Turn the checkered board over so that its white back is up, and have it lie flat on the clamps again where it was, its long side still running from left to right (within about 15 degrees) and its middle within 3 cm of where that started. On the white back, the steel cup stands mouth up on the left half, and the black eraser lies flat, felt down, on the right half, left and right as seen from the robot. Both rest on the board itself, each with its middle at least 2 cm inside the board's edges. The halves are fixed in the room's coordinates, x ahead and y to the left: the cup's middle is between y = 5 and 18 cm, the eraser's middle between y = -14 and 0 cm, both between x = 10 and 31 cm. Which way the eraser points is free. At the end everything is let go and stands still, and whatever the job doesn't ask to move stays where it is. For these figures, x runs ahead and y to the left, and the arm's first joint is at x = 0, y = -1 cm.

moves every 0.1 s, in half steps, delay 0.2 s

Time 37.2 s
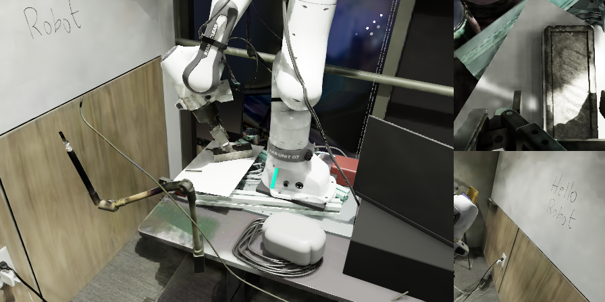C534 R499666526552585494503491400073e531516502

R515492648483578449500
R516508660482578441500
R509516663481576437500
R501522648480568439500
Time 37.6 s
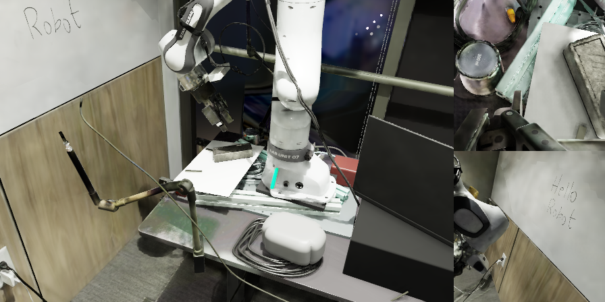C534 R503661544560575470466490406073e518522508

R493524632480560445500
R487524595482544457500
R483520566484534469500
R475512531486522484500
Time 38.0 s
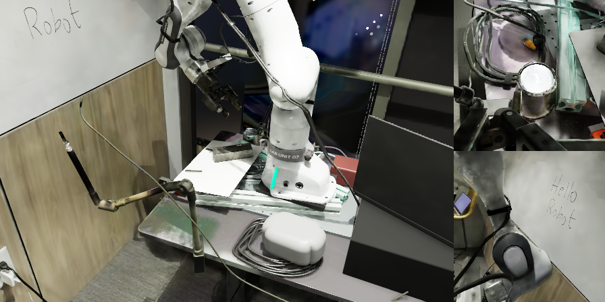C534 R507663567565553446435501424073e493541522

R473504508489514494500
R473498494492510501500
R473494488492508503500
R476492484493508505500
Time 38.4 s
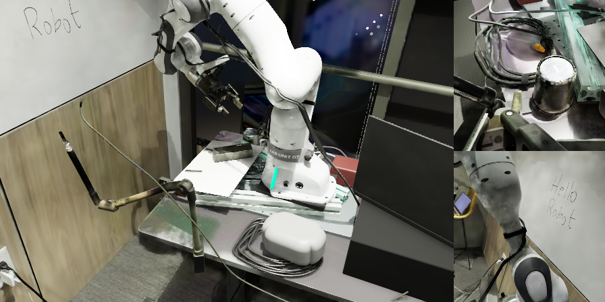C534 R507665572566547442433504426073e487551528

R478494483493508505500
R484498488493508505500
R491500491495506503500
R496500497
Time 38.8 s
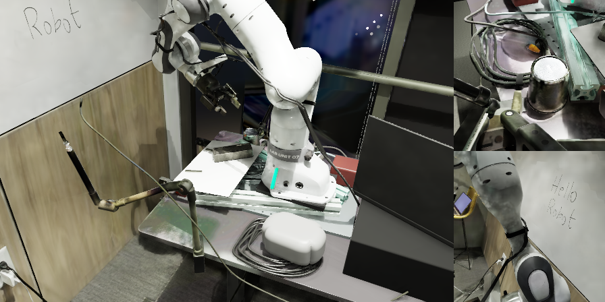C534 R504664570564547439431502428073e487551529

R500500500
hold
hold
hold
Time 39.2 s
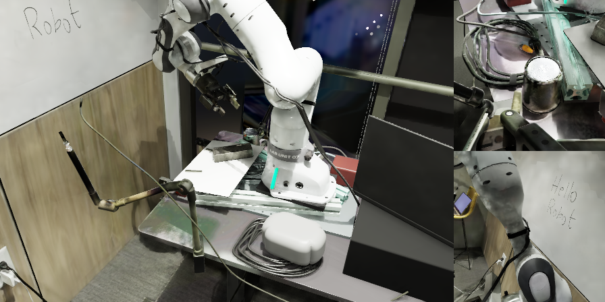C534 R504664570563547438429500429073e487551529

hold
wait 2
R509508495495500495516
R515514492488502488516
R533538482473506474513
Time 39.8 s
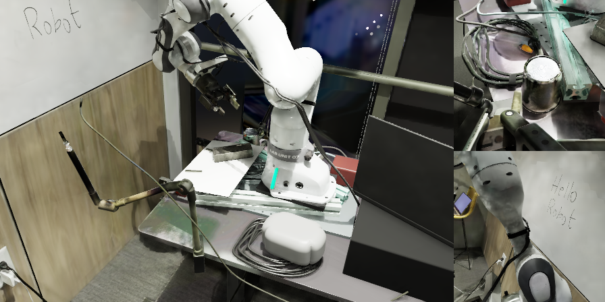C534 R504664569563545437429500429079e487554531

R548560476459510462505
R558574474454510457500
R562582474454510457500
R554570475464506467500
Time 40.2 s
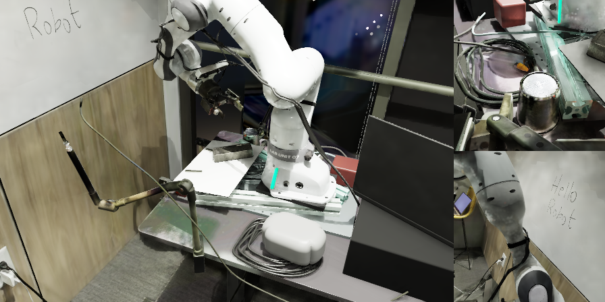C534 R510669564565522427425499433088e484566536

R546550476475504476500
R536526475488500486500
R528508474495500493500
R524498473
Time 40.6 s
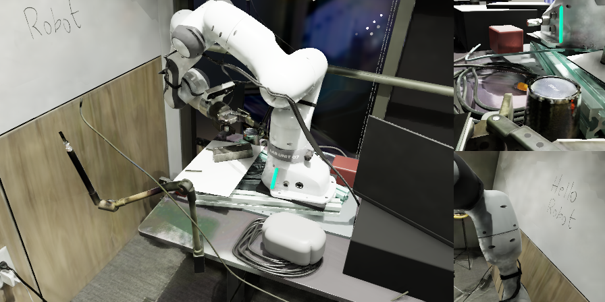C534 R518677559564504424423500436088e482580542

R527496469
R526496471
R524498475
R517498482506496503500
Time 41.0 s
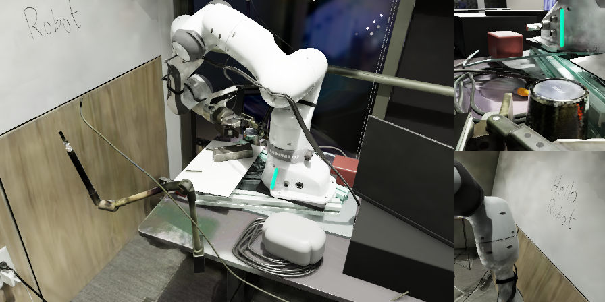C534 R521678555564501423423500436088e482582542

R512496488506496503500
R509496491506496503500
R509496493506496503500
R509496493506498503500
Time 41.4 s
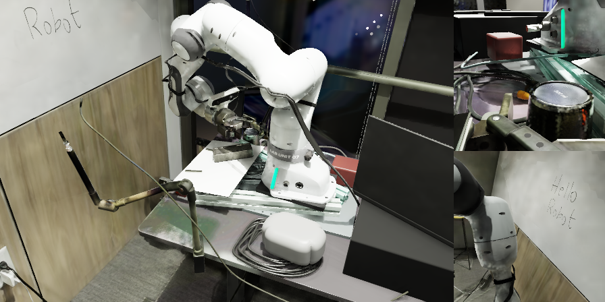C534 R521678554564501423423500436088e482581542

R509494493
R509494495
R506496499
R506498501
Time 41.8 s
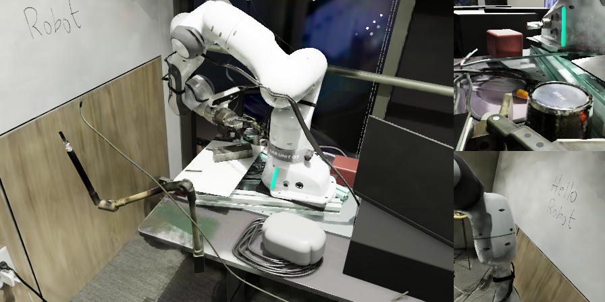C534 R522678553564503423423499436088e482579541

R504500503
R503500505
R501500504
R501502504
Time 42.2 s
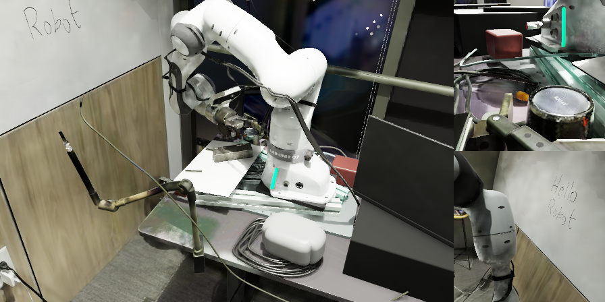C534 R522677553564504423423500436088e482577541

R501502504
R499502504
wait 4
R500502502498498500460
R500502502498498500460
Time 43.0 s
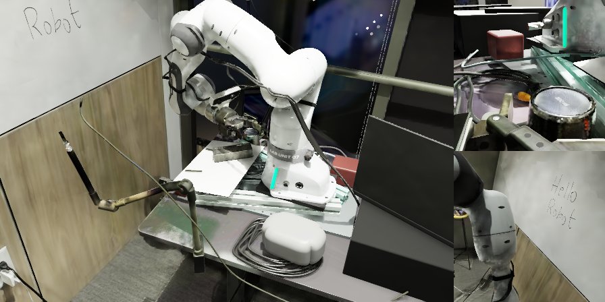C534 R522677553564504424423500436088e482577540

R500502502498500500460
R498502502498500500460
R500500502498500500460
R498498500498500500460
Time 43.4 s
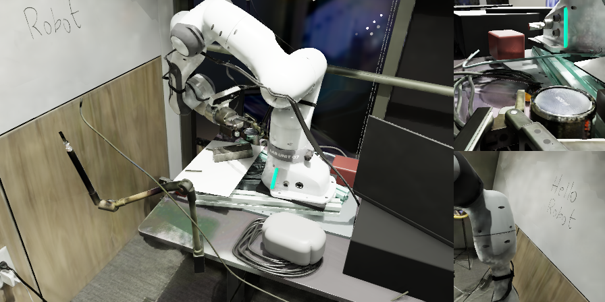C534 R522677554565503424424501435059e482578540

R495492503498500500460
R493486505498500500460
R482484514
R473482518
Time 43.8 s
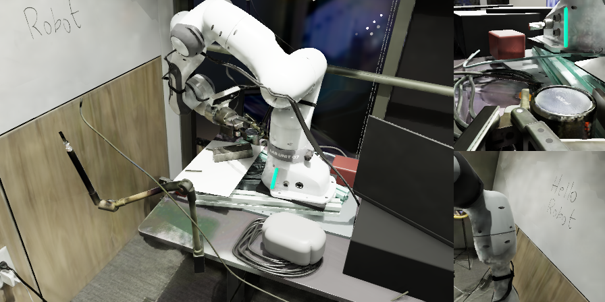C534 R522677554565504424424501435059e482578540

R462484525
R458488528
R462496525
R467504520
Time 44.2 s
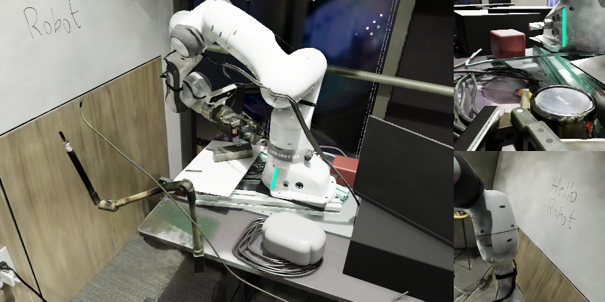C534 R517676558566504425425501434059e481580541

R478508513
R485508508498506500490
R490504503498508500490
R490500499498508500490
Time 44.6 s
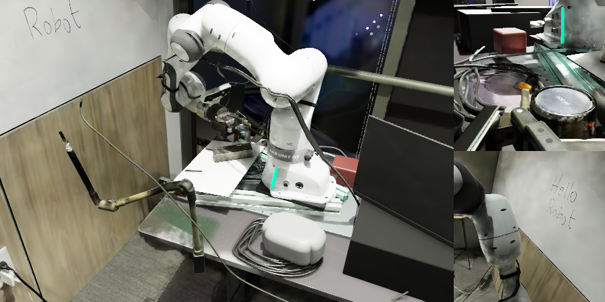C534 R515677560567503426426500433059e481582541

R490500499500506500490
R490500497500506500490
R492500497500506500490
R492500497500506500490
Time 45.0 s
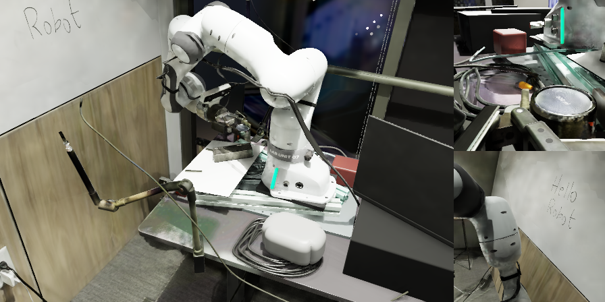C534 R515677561567503426426500433059e482583542

R492500497500506500490
R492500497
R495500495
R495500495
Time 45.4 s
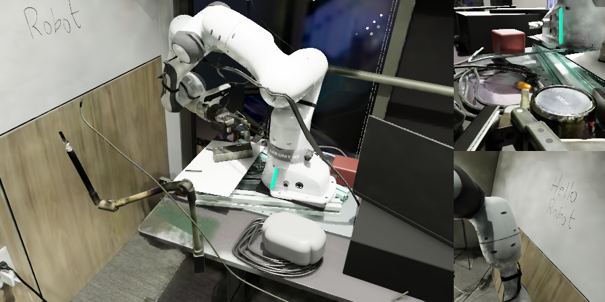C534 R514677561566503425424501434059e482583543

R497500495
hold
hold
hold
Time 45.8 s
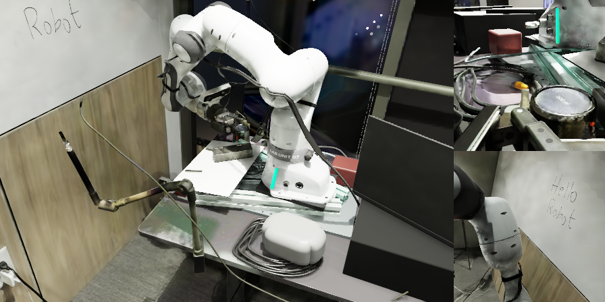C534 R514677560565503424424501435059e483584543

R500502500500500500521
R500502500500500500521
R500504500500500500521
R502506500500500500514
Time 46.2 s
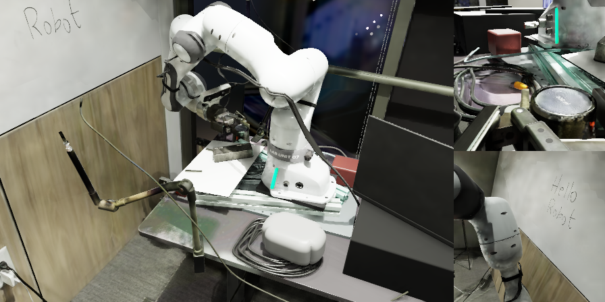C534 R513677560564503424424500436070e482584543

R502514500500500500506
R504520501
R504524503
R503526505
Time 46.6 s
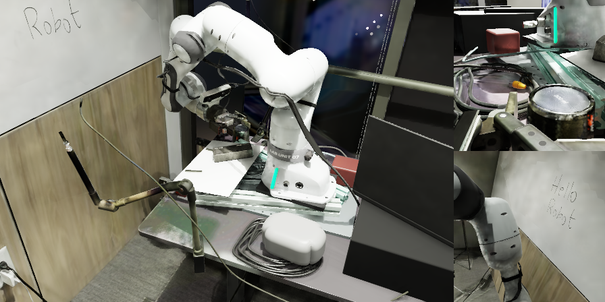C534 R513678560564503423423500436080e482584543

R503524505
R503520507
R503514507
R503510507
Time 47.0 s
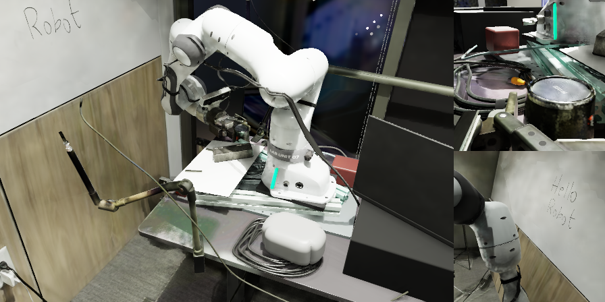C534 R513681559564502424423500436080e482587543

R503508507
R503508507
R503508507
R503506507
R503506505
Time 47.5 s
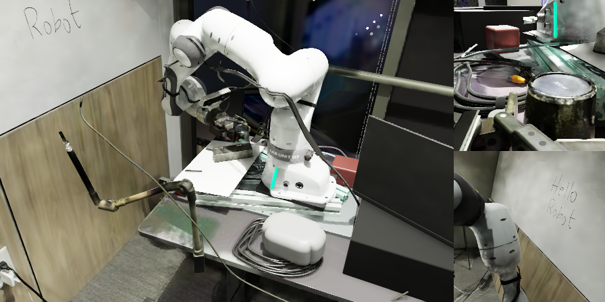C534 R513681559564502423423500436080e482587544

R504504503
hold
hold
hold
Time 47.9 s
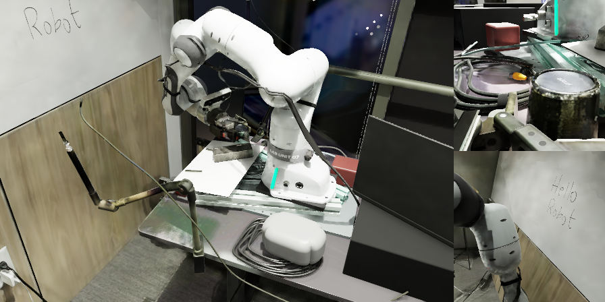C534 R514682560564503423423500436080e483587544

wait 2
R502498500500498500460
R502498500500498500460
R502498500500498500460
R502496500500498500460
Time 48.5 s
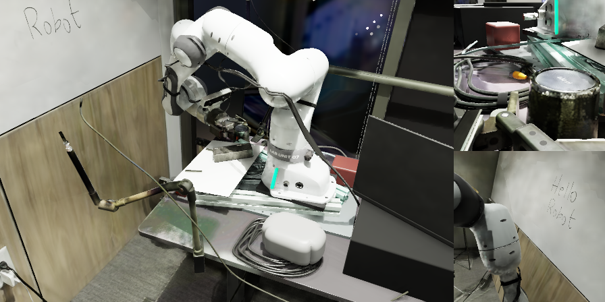C534 R514682560564503423423500436068e483587544

R502494500500498500460
R500494500500498500460
R498470502500498500460
R495448503
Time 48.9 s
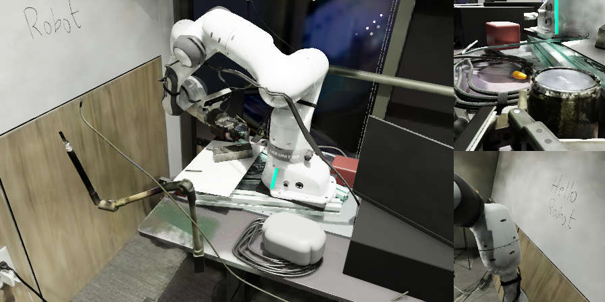C534 R514682560564503423423500436063e483587544

R488416502493498505490
R482388495488498510490
R468374471467496534490
R455372449448494553490
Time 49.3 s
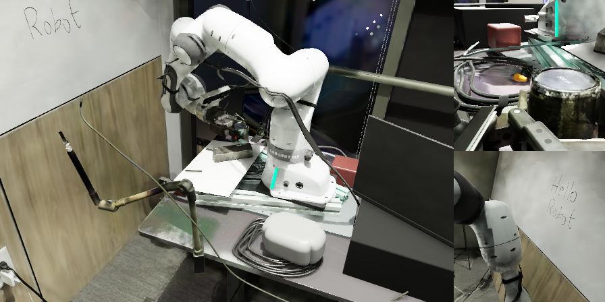C534 R511675561565504424424496435063e483581543

R438376423427492574490
R431382405413492589490
R434396394403494597490
R441410391399494599490
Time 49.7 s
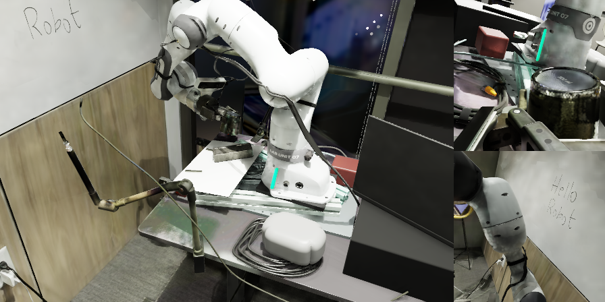C534 R501663553566503425433456440063e485571541

R451434386397498599490
R456454383393502598490
R459472377391506598490
R459484373389510597490
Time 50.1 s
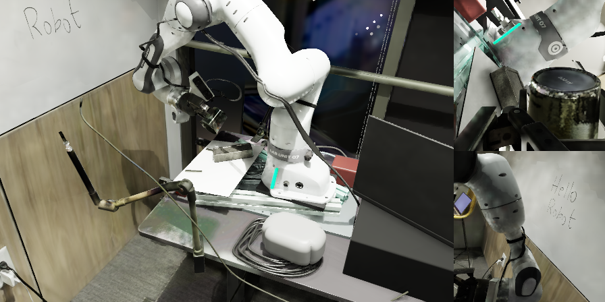C534 R489654536569499428477405479063e488562540

R459492373391512598490
R457498373391514598490
R455500372391514598490
R453504372390516595490
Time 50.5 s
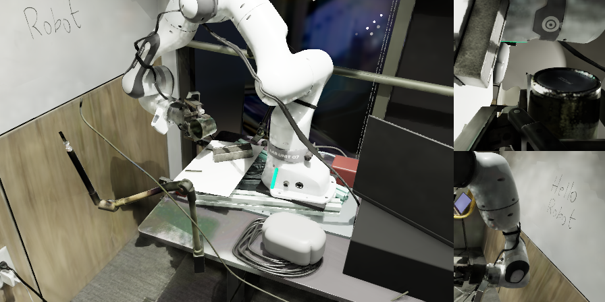C534 R482654520569495428520405526063e490562541

R451508374390518595490
R451510376390520593490
R459522389404520579490
R467532402416518567490
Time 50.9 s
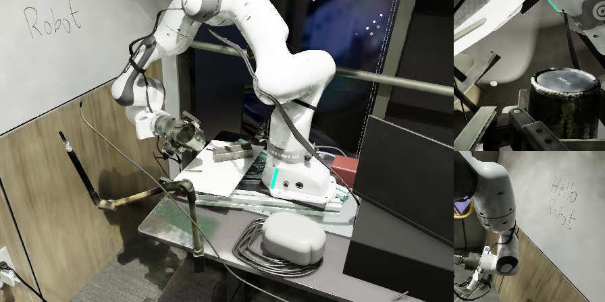C534 R474655501570491429559451564063e490566544

R484552427439514544490
R494566445458512526490
R499566465474508514490
R501562478483506508490e501578524
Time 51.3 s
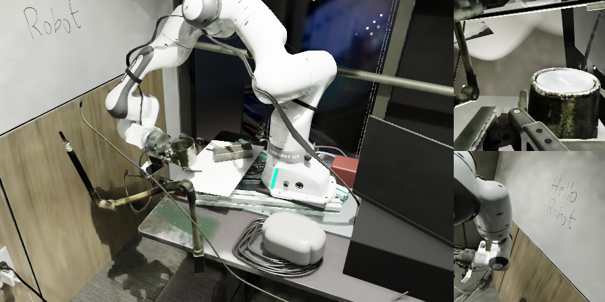C534 R470662488569488429571489570063e489575547

R501548490487502504490e505566523
R500536498489500505490
R500524500492500503490
R500518502493500503490
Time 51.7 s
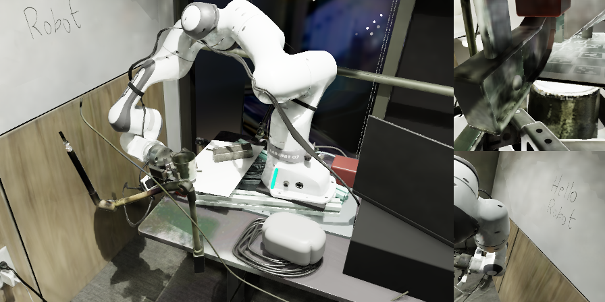C534 R471670486568486428572494569063e488583549

R500512500
R502510498e510528514
R504506499e510524514
R504504499
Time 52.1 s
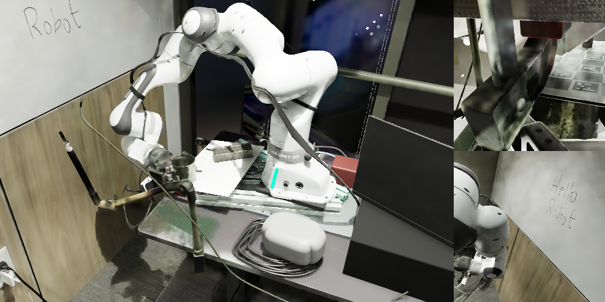C534 R470673486567486427573496568063e489586550

R504504499
R504502499
R505502497
R505502497
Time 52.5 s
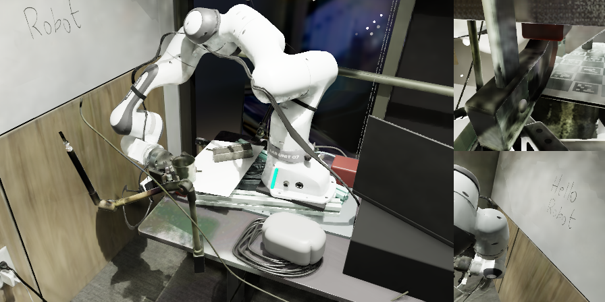C534 R470673486567486427573496568063e490587551

R504502499
R504502501
R504502503
R504502503
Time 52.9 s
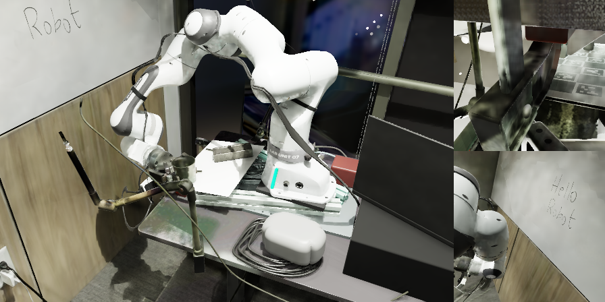C534 R470673485567485428573497568063e490588551

R504502503
R504502503
R504502503
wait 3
R500502502500500500526
R500502502500500500526
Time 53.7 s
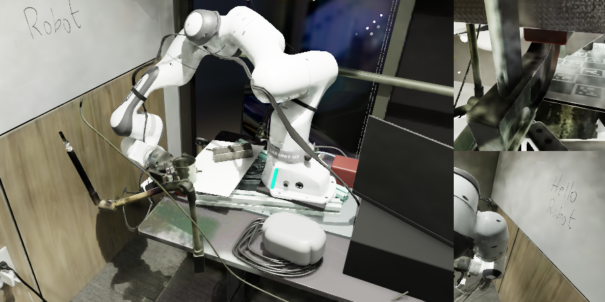C534 R470673486568485428573497569063e490589551

R500502502500500500526
R498500500500502500519
R494496499500502500510
R492494501e507506507
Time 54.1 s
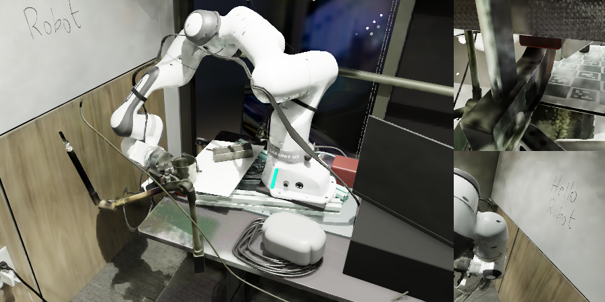C534 R471674486568485428572497569088e490589552

R480490515e505512507
R468488528
R456482542
R446480551
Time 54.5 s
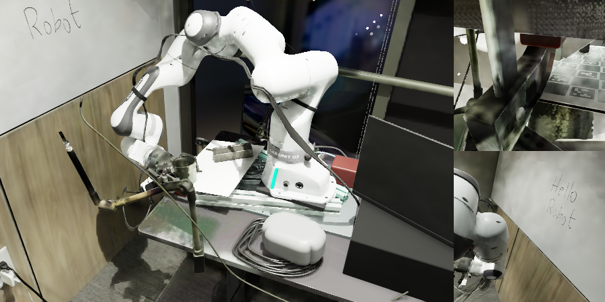C534 R469674488568486428573498569089e490590552

R442466554506498503500
R440456554511498508500
R449454543513498510500
R461452535513496510500
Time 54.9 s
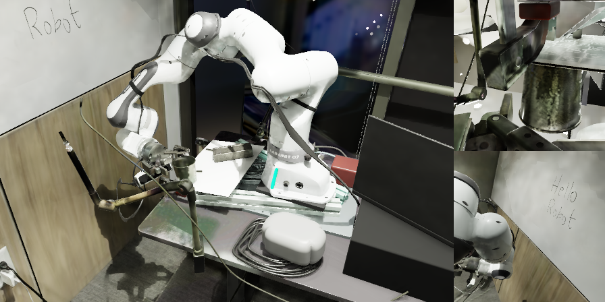C534 R462671496567488427574498568089e490590552

R479462523509496505500
R492472513508496501500
R499482504
R502486500
